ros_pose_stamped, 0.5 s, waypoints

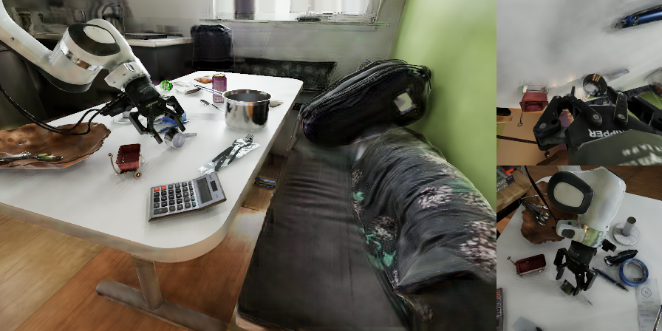R 610 61 35, 12 -65 -75, 99 0 16, 76. Camera 265 -509 318, 66 55 -51, 65 -76 3
pose: {position: {x: 0.6099, y: 0.0606, z: 0.0353}, orientation: {x: 0.682, y: 0.641, z: -0.189, w: 0.298}}
gripper: {position: 0.0759}

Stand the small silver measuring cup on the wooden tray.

pose: {position: {x: 0.6162, y: 0.0589, z: 0.0312}, orientation: {x: 0.680, y: 0.639, z: -0.189, w: 0.306}}
gripper: {position: 0.0114}
